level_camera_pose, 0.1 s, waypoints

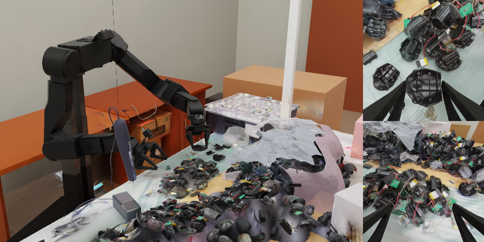R -86 719 1496, 88 35 -33, -34 -3 -94, 99. L 80 742 1701, 10 78 -62, -99 0 -16, 58. Camera 804, 0 34 94, 100 0 0
R479680624588535467466497406099 L520685675510578438401500484058

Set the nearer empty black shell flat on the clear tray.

L522686678494579439401500511053
